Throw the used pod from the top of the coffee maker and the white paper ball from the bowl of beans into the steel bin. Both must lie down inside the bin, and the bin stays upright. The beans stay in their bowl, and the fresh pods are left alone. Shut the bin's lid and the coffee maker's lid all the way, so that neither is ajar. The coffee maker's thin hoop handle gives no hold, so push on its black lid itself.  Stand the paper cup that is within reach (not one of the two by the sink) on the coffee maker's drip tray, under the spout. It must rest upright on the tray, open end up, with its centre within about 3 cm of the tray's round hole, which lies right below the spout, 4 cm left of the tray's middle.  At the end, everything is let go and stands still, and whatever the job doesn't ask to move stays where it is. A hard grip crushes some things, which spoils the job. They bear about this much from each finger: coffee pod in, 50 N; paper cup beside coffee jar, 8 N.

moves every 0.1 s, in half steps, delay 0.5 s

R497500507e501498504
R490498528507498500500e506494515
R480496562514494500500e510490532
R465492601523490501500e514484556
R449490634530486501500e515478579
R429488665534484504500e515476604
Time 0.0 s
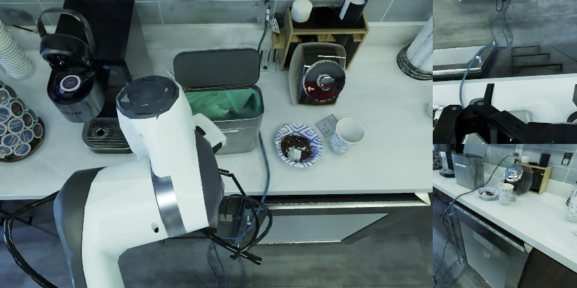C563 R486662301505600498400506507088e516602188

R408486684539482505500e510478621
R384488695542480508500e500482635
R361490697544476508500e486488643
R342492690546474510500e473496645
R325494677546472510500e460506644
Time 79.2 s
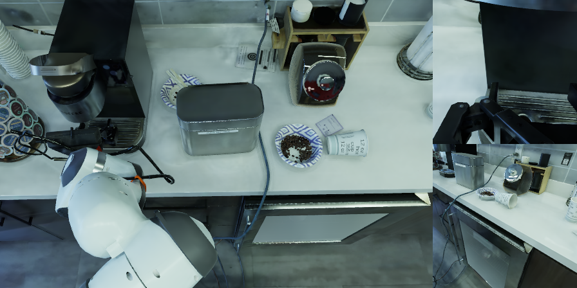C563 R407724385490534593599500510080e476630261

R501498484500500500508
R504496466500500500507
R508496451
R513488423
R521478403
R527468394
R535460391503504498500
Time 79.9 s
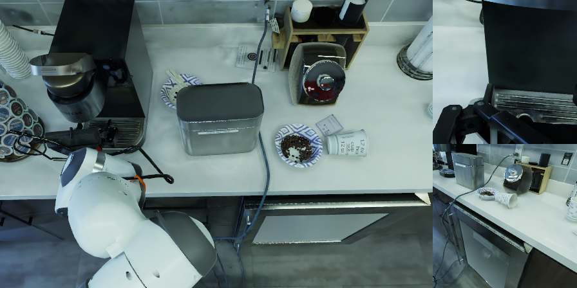C563 R406724385490534593599501511088e475629261

R542458391503506498500
R557458403503510498500
R571462413501512497500
R596468432499518498500
R615472446497522499500
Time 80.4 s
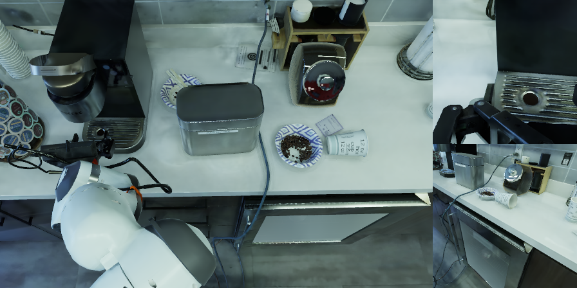C563 R404725374488536593599501512088e476625256

R619474458497524499500
R626476465494524499500
R629476470494526499500
R630478474494526499500
R632478473496526498500
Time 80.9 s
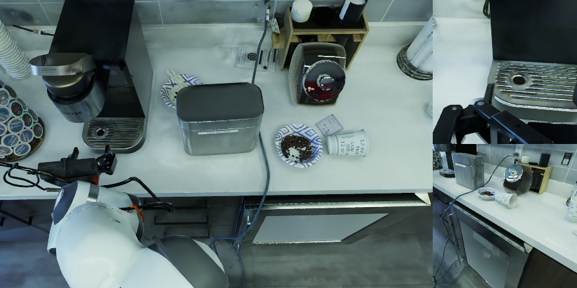C563 R410721361491536593600501510088e481617248

R631478471495526496500
R629478470495526496500
R628478468495526496500
R629478470494524495500
R627478469494524495500
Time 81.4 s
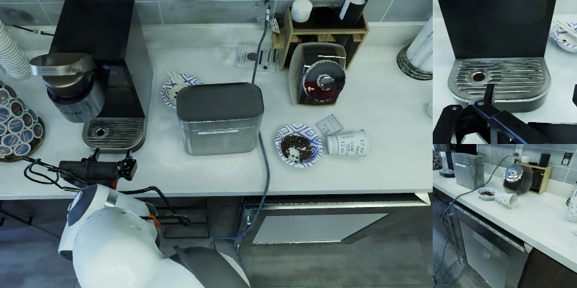C563 R428720358501540592600502497088e488611244

R628478468492524496500
R628478468492524496500
R626480468492524496500
R626480468491524494500
R624482466491524494500
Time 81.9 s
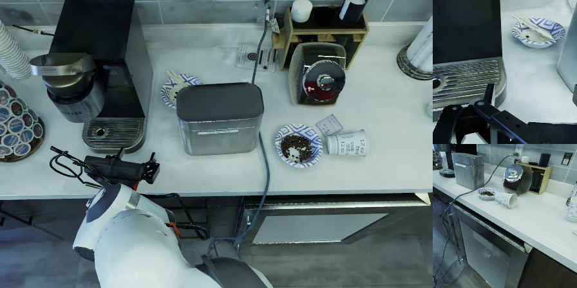C563 R446719356513543589599504484088e495607241

R622482465491522494500
R622482465489522498500
R623482467487524499500
R620484467487524502500
R616486467485524506500
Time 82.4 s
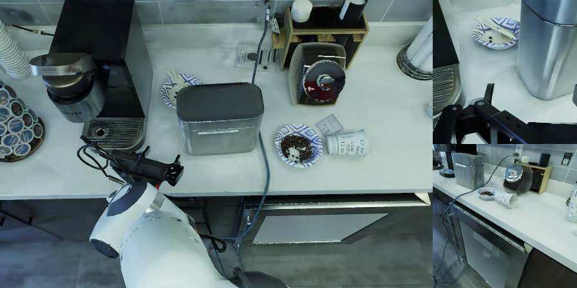C563 R466717355524546585596503471088e502603237

R614488468481524508500
R611488468479524512500
R612488469479524512500
R611488471479524515500
R607490468479524515500
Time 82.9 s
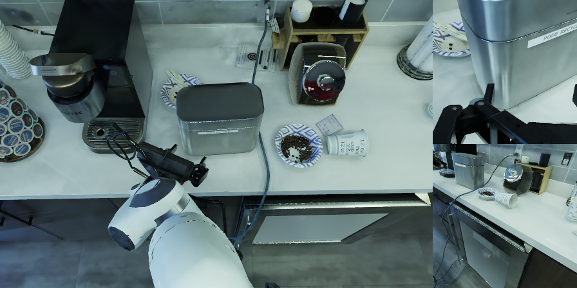C563 R485715354535550579591503458088e509601234

R605492469479524515500
R604492468477524516500
R600494468477522516500
R599494471477522516500
R600492476480522516500
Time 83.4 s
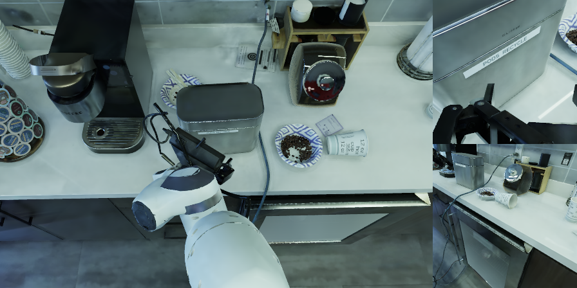C563 R504714353543560568582505443088e516600230

R596492478480522516500
R596492481480522516500
R596494481478520517500
R592494483478520517500
R592496483479520519500
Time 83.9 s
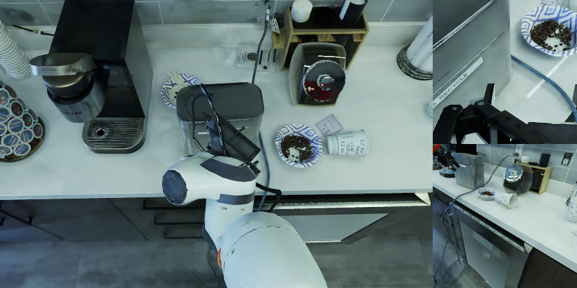C563 R524712352547571553571506430088e522599227

R592498486479520519500
R590502487478520517500
R590508494479520519500
R588514501479522522500
R586520509480522524500
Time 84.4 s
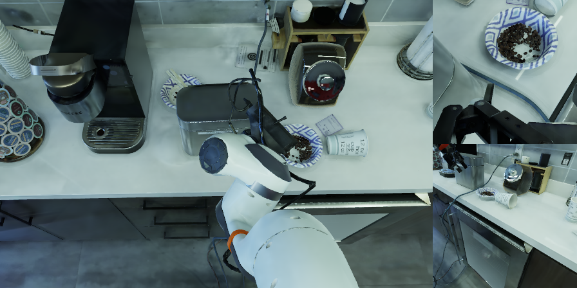C563 R542710351546580538559505419088e525599226

R585526517480522528500
R583530526481520530500
R582534529480520531500
R580534532481518532500
R580534535481518532500
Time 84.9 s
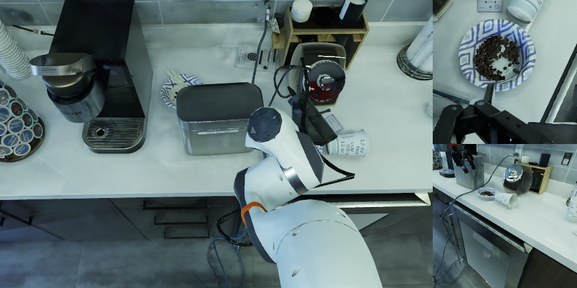C563 R560709351538589525545506411088e526600230

R575534539482518534500
R570534539483518536500
R567534541484516537500
R566534544487516541500
R562532545487516541500
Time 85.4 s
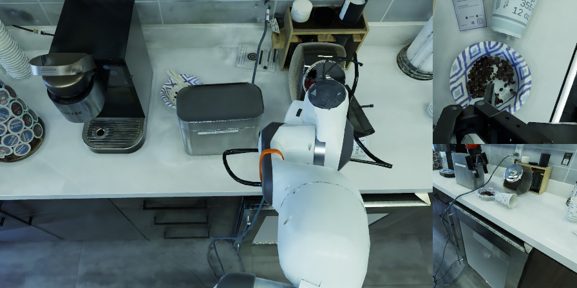C563 R577712356523596515530508405088e523604244

R555530545488512540500
R538526542491508533500
R526522538493506529500
R514516534494504526500
R506512530494502523500
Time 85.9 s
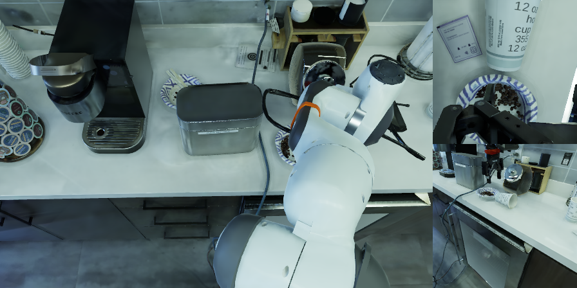C563 R593717362505600506513505401088e527614262

R504508527496502522500
R497506521496500519500
R495506518498500518500
R492504517498502518500
R491504516498502518500
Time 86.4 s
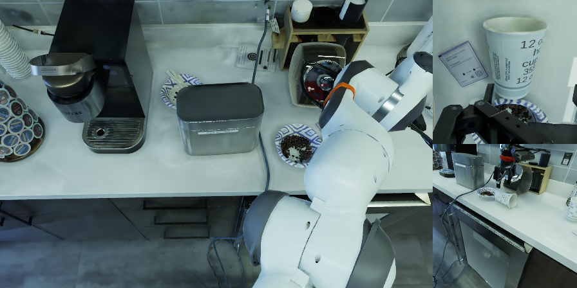C563 R604721367491600502503502400088e537627273

R493504514498504518500
R489502512499502516500
R482502510499500516500
R477500509499498513500
R473498506499498513500
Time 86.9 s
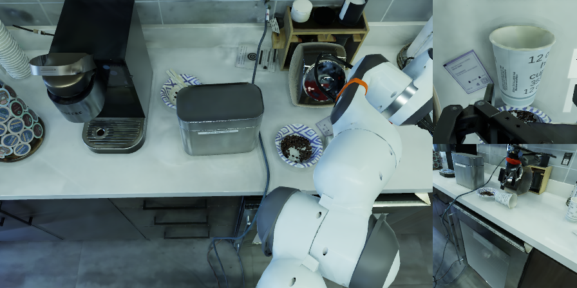C563 R608722370486599501501501400088e543634277

R472498505499498513500
R472498502499500513500
R479498502500500510500
R488498501502500506500
R496500501
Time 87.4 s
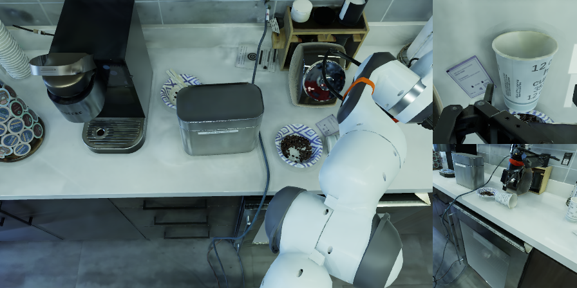C563 R611723371484599500499500400088e547638279

hold
hold
hold
hold
R496512498
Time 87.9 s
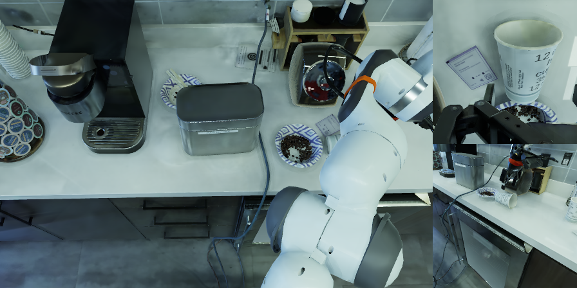C563 R608722371479598500499500400088e548639279

R492526498
R486554500500496500500
R483574500
R484582501501494497500
R488568501502494496500
R490556500502496496500
R493542500502496496500
R494532499
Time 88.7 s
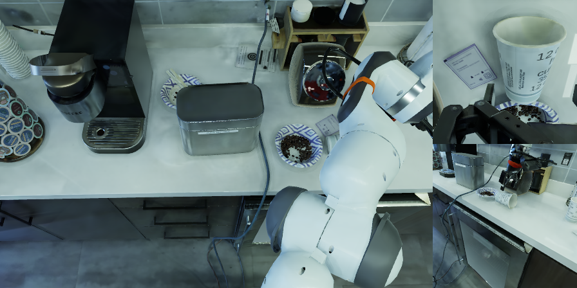C563 R606725371477597499499499400088e548640279

R496528501505498497500
R496526501505498497500
R496526498505498497500
R496526498
R496520498
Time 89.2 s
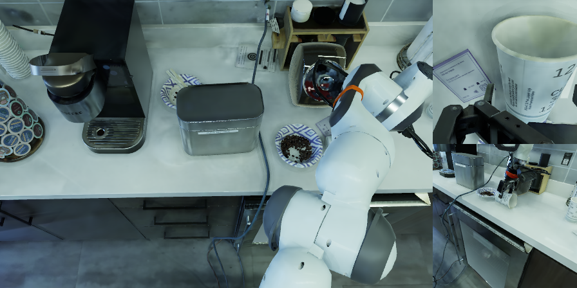C563 R603737372477597498501498400088e547643281

R497520499
R497520499
R497518499
R500514500
R500510500
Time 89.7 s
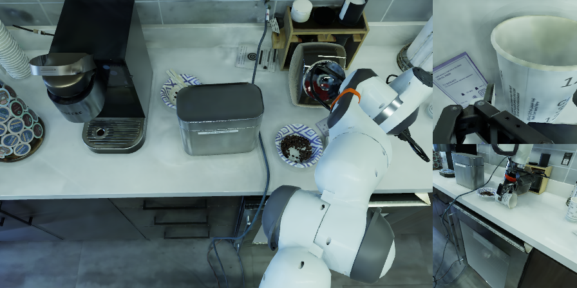C563 R602741372476597499501499400088e547643281

R502506499
R502506499
R502506499
R499504498
R498500497
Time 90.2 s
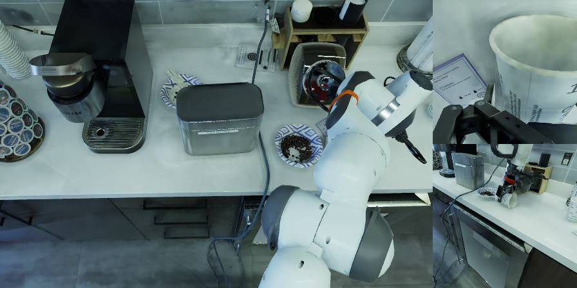C563 R602743372476597499501499400088e547644282

R499496496
R499492496
R499492496
R499492496
R499496498
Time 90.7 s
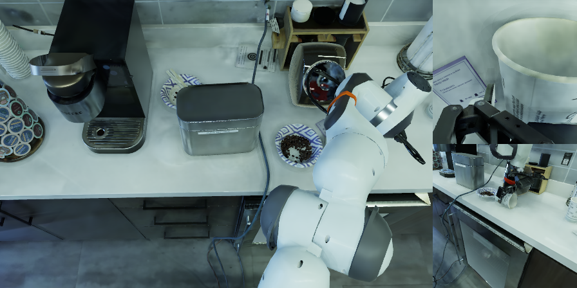C563 R602745372478598500502500400088e546644282

hold
hold
hold
hold
hold
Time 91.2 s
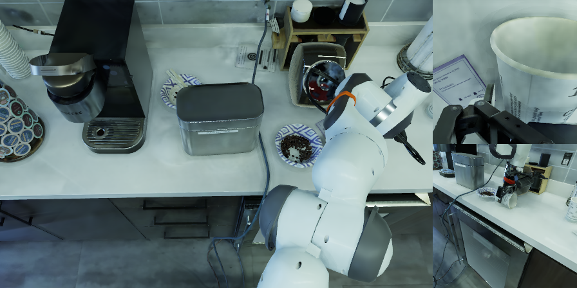C563 R602744372478598500502500400088e546643282

hold
R501502502499500498492
R501502502499500498492
R501502502499500498493
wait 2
R504502499
R504502499
R504502499
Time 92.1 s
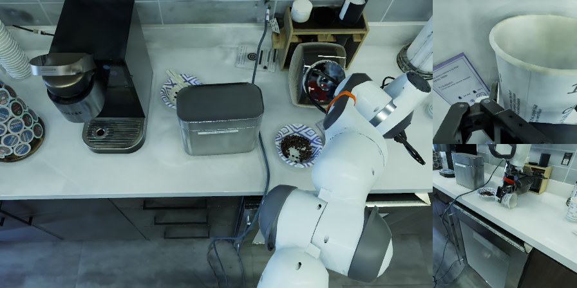C563 R602744372478598500502500400080e545642281

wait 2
R506502501
R510502500
R522500500
R530498501
R539496505
R544496504
R546496503
R544498501498496504500
R540494502498496504500
R538492503
R537486504499496496500
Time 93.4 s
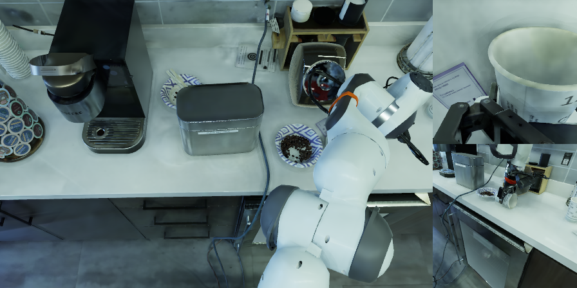C563 R606744371480598500501500400080e547644282

R534478504499494491500
R529474504499496481500
R528470505501496473500
R521470503501498466500
R512468497500500461500
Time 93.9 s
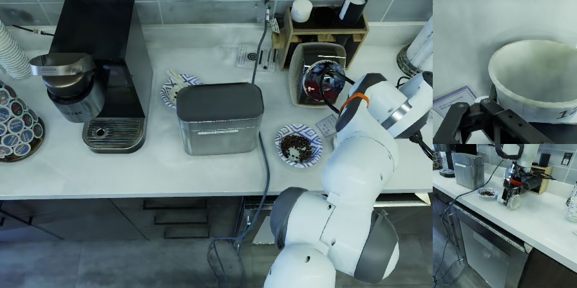C563 R614743371481598500500500400080e551648282

R502468489500502461500
R499468484501502463500
R497470478502500464500
R498474475502498464500
R498476472504494466500
